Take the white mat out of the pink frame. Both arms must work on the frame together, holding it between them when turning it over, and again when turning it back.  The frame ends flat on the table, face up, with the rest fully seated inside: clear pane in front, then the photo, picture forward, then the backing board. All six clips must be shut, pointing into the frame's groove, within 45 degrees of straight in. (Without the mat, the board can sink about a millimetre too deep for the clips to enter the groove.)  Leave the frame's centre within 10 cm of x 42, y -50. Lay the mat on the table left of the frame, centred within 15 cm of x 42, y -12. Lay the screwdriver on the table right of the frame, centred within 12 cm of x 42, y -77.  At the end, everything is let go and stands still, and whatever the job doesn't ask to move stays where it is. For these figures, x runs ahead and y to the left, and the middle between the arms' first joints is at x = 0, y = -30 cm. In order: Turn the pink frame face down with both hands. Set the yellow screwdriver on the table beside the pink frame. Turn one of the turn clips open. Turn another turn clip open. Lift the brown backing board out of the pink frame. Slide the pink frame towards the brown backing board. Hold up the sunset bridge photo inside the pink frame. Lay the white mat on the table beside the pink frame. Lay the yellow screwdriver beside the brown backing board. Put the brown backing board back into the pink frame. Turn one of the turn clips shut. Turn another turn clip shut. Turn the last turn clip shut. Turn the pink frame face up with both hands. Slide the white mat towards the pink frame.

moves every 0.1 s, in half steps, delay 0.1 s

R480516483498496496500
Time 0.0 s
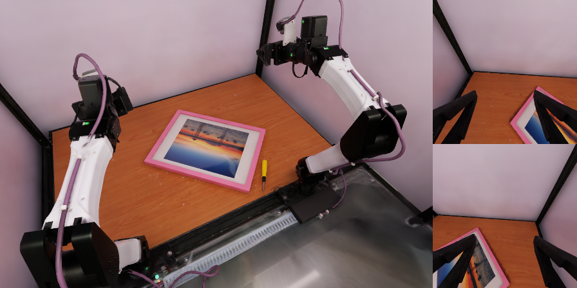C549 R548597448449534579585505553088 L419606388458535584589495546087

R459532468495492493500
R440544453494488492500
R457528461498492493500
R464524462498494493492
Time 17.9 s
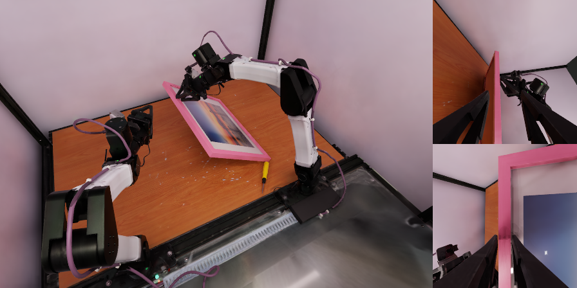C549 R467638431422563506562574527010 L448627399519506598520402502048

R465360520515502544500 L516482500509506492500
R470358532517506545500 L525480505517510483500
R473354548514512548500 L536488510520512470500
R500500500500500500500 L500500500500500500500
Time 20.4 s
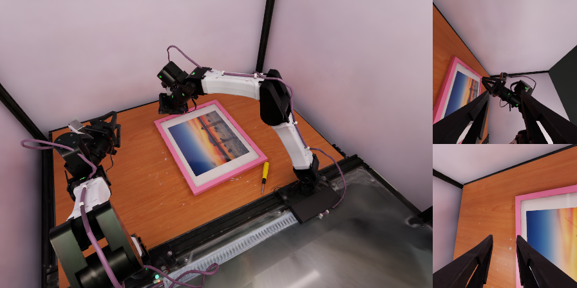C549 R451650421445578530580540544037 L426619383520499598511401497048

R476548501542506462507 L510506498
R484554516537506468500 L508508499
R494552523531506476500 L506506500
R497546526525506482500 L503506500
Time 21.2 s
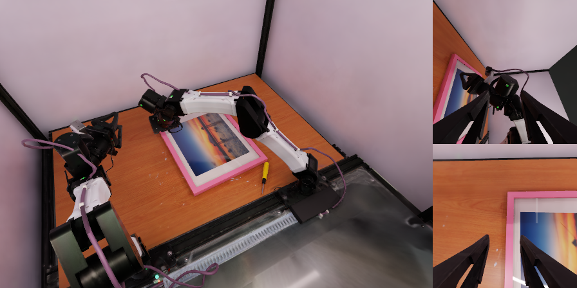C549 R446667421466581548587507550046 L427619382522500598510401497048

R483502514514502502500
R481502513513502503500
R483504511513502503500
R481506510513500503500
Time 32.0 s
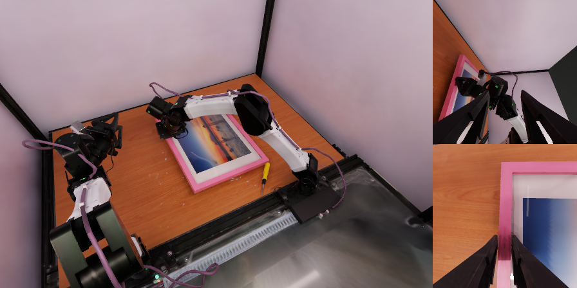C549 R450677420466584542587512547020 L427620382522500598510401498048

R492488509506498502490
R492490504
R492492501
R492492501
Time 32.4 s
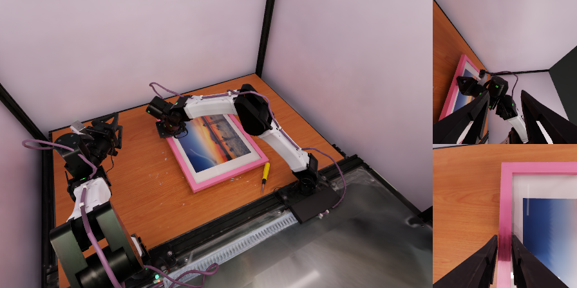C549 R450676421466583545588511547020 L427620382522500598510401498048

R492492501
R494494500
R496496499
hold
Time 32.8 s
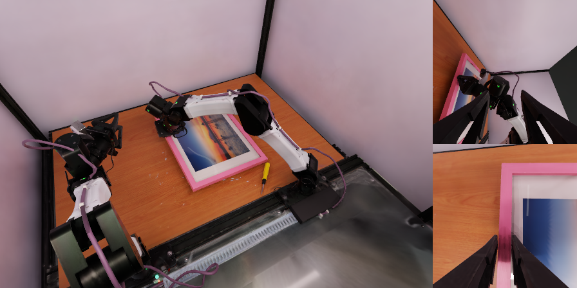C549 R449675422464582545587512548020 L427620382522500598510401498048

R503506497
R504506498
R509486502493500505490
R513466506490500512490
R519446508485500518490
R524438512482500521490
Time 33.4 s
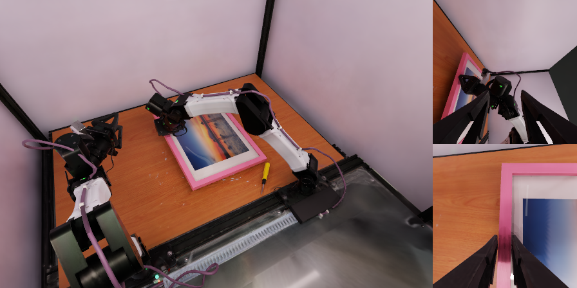C549 R449671422461581544586515548020 L427620382522500598510401498048

R530444514481500523490
R531460510479500519490
R530476502476498516490
R526480501475496518490
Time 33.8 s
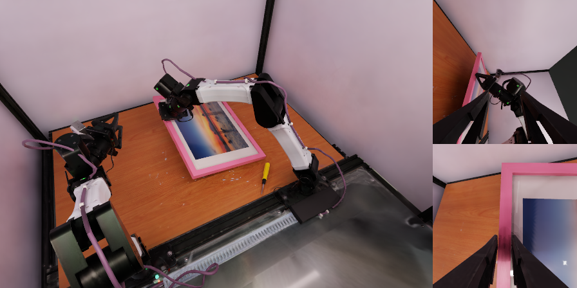C549 R452657427451576542584529547020 L427620382522500598510401498048

R525480498473496519490
R526476501472496521490
R523470504474496522490
R520466504475496523490
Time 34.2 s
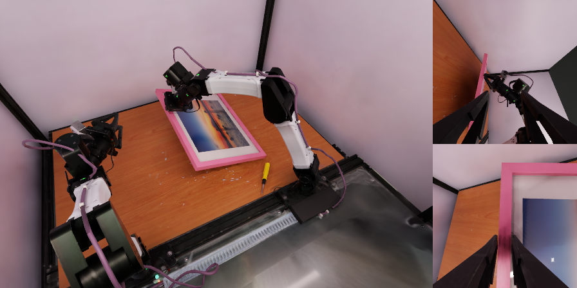C549 R456649430443574536580540544020 L427620382522500598510401498048

R512484495477496518490
R502502486481496510490
R495520478483496504490
R494530479485496503490
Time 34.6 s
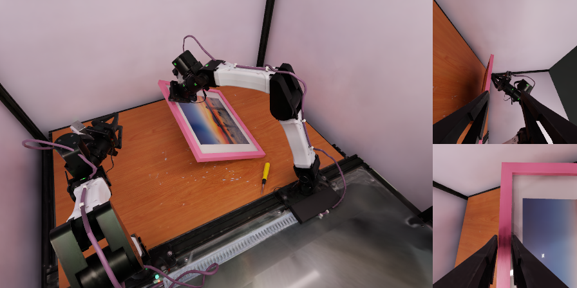C549 R459642433438570534577548542020 L427620382522500598510401498048

R495530478486496501490
R494530479486496501490
R495528481486498501490
R496520486490498502490
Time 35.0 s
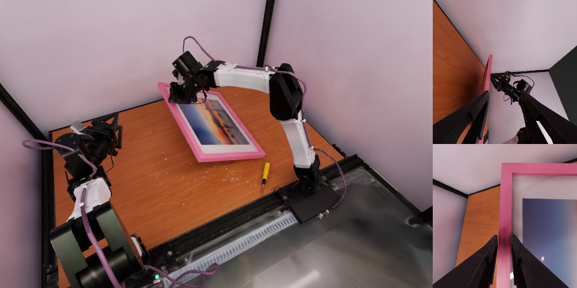C549 R459644432437571531576549542020 L427620382522500598510401498048

R496514492493500502490
R497506497
R496500502
R496498502
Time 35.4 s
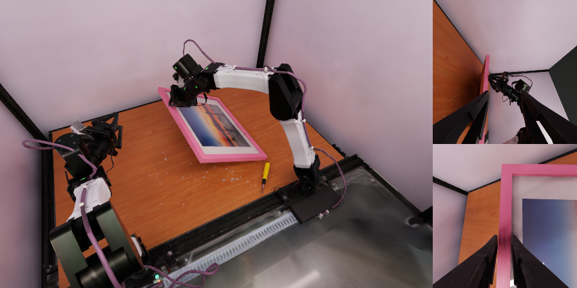C549 R459646430437572528576551541020 L427620382522500598510401498048

R496498502
R496498502
R496498502
R496498502
R496498502
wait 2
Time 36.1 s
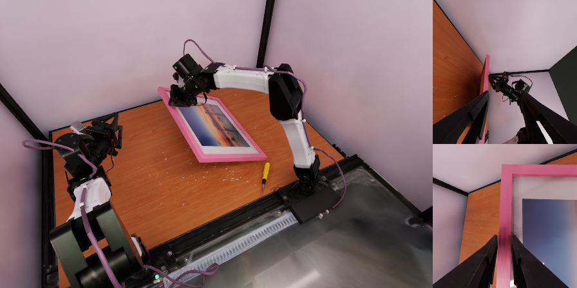C549 R459646431437572528576551540020 L427620382522500598510401498048

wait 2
R506480508496500507490 L526504516504502493500
R513460516493500515490 L551510530506504484500
R513460516493500515490 L547510529506504484500
R517444517489500522490 L551508532508504481500
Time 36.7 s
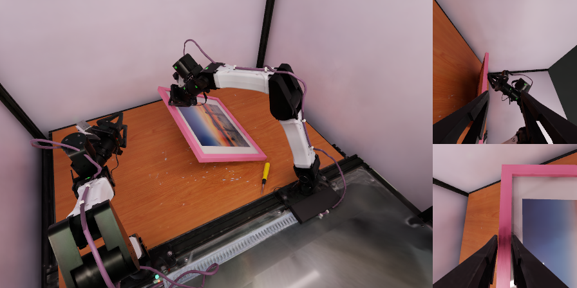C549 R459645431436571528576552540020 L433621385525499597507400497048

R522434521487498525490 L547496537512500479500
R520444514488498521490 L537492531513498482500
R522442514486496522490 L550494534512502479500
R525442511486494522490 L547490534516498477500
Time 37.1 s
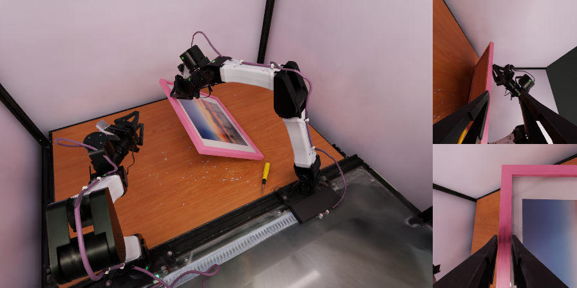C549 R461638436430566527571561535020 L442625390529495596498400496048

R522452505489494519490 L537488528514498480500
R523448506486494522490 L548494530514500478500
R525448508486494522490 L547486531516498477500
R523458504489494519490 L535484527515498482500
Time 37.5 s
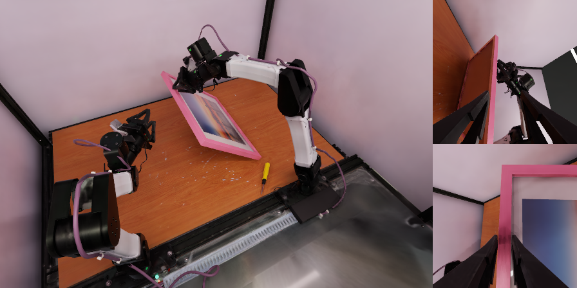C549 R463632439424560525565569532020 L449626395529490595489401493048

R525456505488494521490 L548488533515502479500
R528454508486494522490 L549476536521500475500
R522462502487494518490 L537470531520498480500
R525458505486494522490 L548466533519502477500
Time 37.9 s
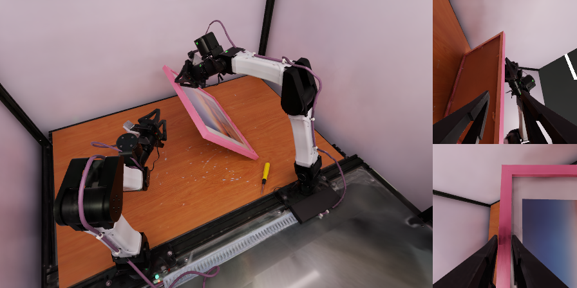C549 R466627442419554523558576528020 L458631400530486594480402492048

R527458505486492522490 L545452533522500477500
R534454510484492526490 L552450538522500477500
R534450513483492530490 L557458538518502479500
R526462503486492522490 L547458531515500482500
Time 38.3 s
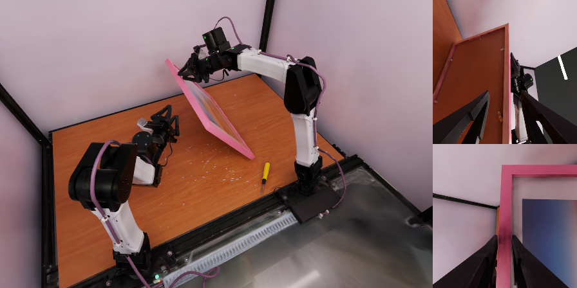C549 R469622446414546521550583524020 L467630405531479593471405488048

R515476492490492515490 L535456527514498483500
R506486484494490508490 L528460523513498485500
R505492481493492505490 L518470515510498488500
R505494481495492503490 L515474513509498489500
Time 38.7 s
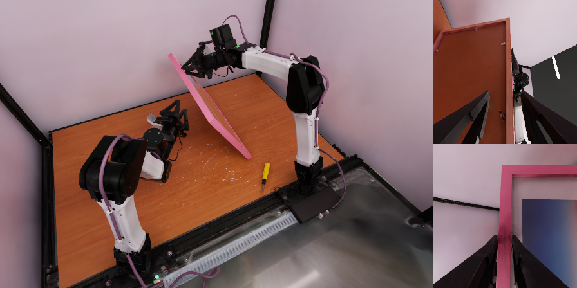C549 R471619449411541520544587521020 L473627409530473592466408484048

R509494484496494502490 L515476513508498491500
R507496485496494502490 L518474513508500491500
R509498489 L520474514509502492500
R506498492 L520476514506502492500
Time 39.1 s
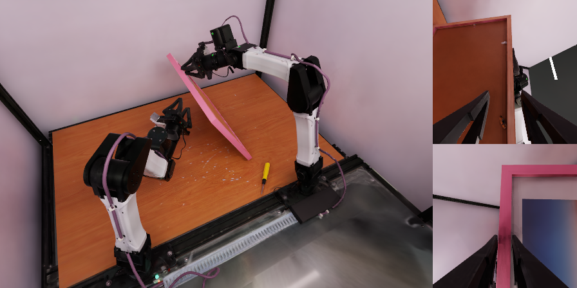C549 R471618447410539517542588521020 L475626410528471592463409482048

R504500495 L520476514506502492500
L518478510506502492500
L514482509505502494500
L508486506504500495500
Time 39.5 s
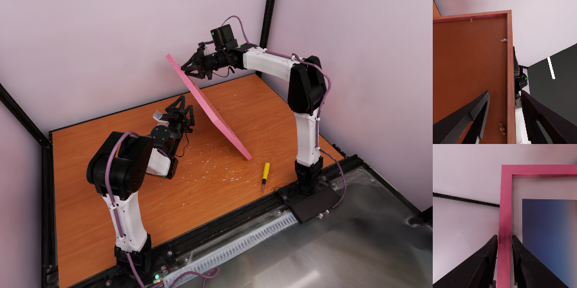C549 R471618446409539515541588521020 L477625412528469591462410481048

L506484505504500495500
L506482505505502497500
L507482504505502497500
L507484504
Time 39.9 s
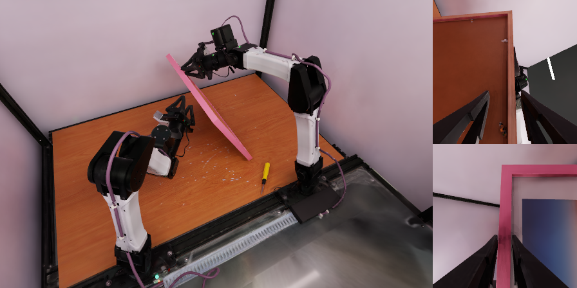C549 R471618446409539515541588521020 L477624412527469591461410481048

L504492501
L503496500
hold
hold
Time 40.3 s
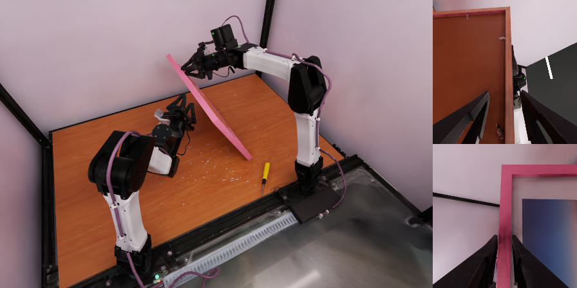C549 R471618445409539515542588521020 L478623412528467590460411480048

hold
L511488499501500498490
L524476496503500497490
L528472500503500497494
L524476502
L515482507
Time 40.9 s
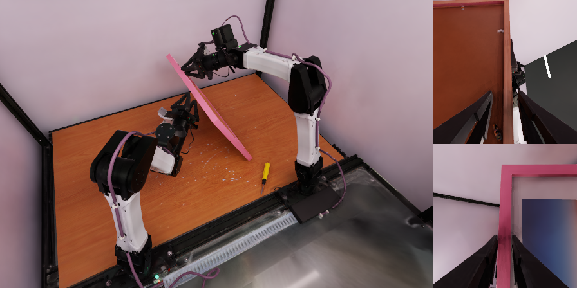C549 R471618445409539515542588521020 L482620412528465589458412478039

L508488509
L508492506
L505496504
L504496501
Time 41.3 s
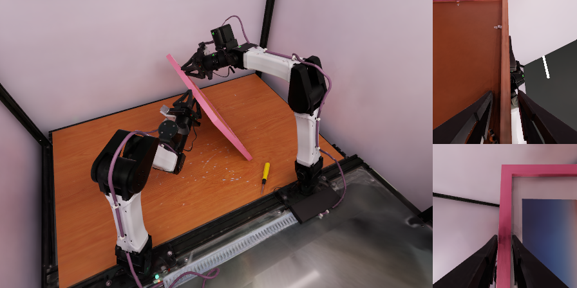C549 R472618445409539515542588521020 L483619413527464589457412478039

L504496501
L504496501
L504494498
L503492497
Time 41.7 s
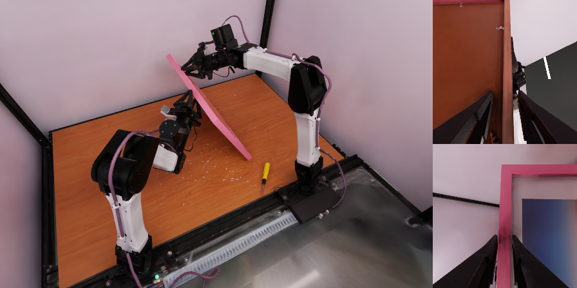C549 R472618446409539515542588521020 L484619414526466590458412479039

L501490496
L500488494
L501488496
L501488496
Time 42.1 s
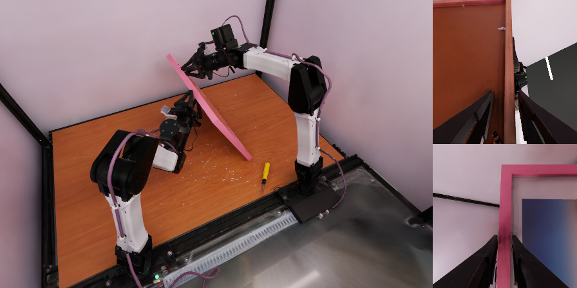C549 R472618446409539515542588521020 L484620414527468591459411480039

L500488494
L500490494
L501490496
L501492496
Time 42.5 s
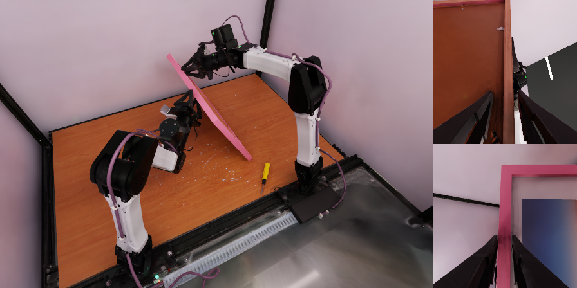C549 R472618446409539515542588521020 L484619414527467591459411480039

L500494497
L500494497
L500494497
L500494497
L500494497
L501496498
L501496498
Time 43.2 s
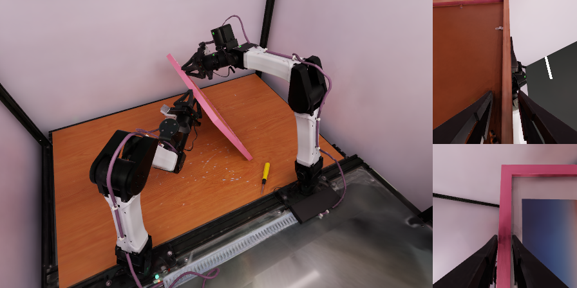C549 R472618446409539516542588521020 L484619414527467590459411479039

hold
hold
hold
L500502500498500499462
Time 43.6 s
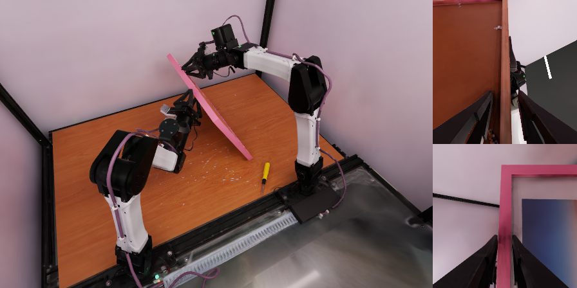C549 R472618446409539516542588521020 L484618414527466590459411478039

L500502500498500499462
L500502500498500499480
L500502500498500499486
L500502500498500499486
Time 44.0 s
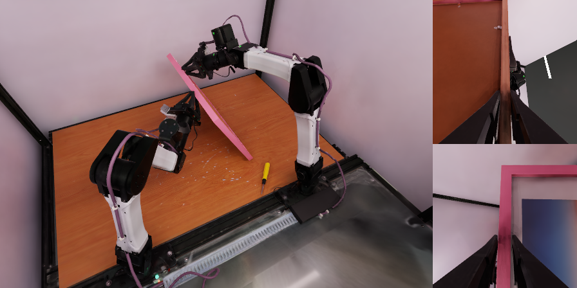C549 R472618446409539516542588521020 L484618414527466590459412478015

L500502500498500499486
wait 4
R499484486494500510490 L499480486493500512490
R496466471488500521490 L496460471488500524490
R497458461483502530490 L496450458482502534490
R496458455482502537490 L497452453481502541490
R495468459483502538490 L498464459482502543490
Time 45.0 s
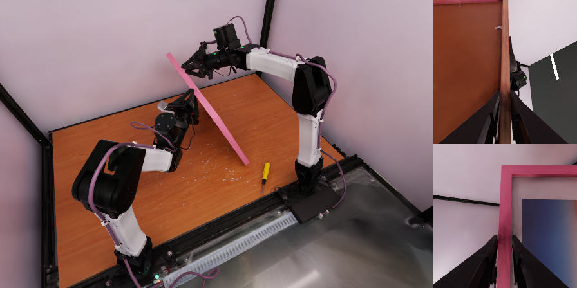C549 R472613442407533514535593514020 L484613409530475592465407486015

R492476462484502541490 L498472462483502546490
R491482464485502542490 L498480465484502547490
R493488465485504542490 L498484465483502548490
R491496461484504541490 L500492463483504548490
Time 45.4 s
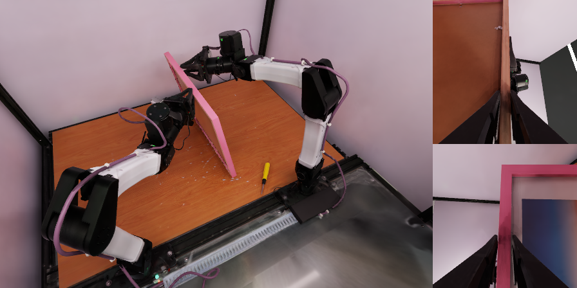C549 R472609435402517512517598505020 L483608402534490594483402495015

R488500456484504541490 L498496459481504547490
R486508452482506543490 L499504455481504547490
R486514449482506543490 L499510452480504549490
R487524447481506541490 L500520450480506549490
